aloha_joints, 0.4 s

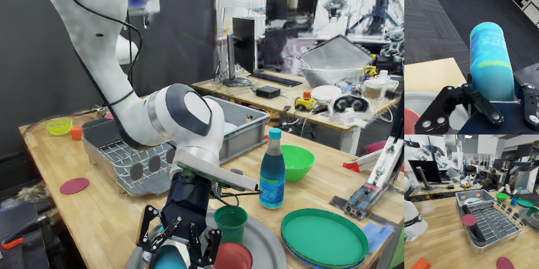R joints 13 35 -26 -124 -34 109 -65, 337 -258 146, -68 -57 -47, -73 46 50, 64. Camera 236 -520 515, 51 75 -42, 81 -58 -6
[0.232, 0.605, -0.459, -2.156, -0.586, 1.902, -1.129, 0.73]

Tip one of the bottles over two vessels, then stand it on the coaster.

[0.241, 0.637, -0.469, -2.142, -0.603, 1.888, -1.106, 0.28]
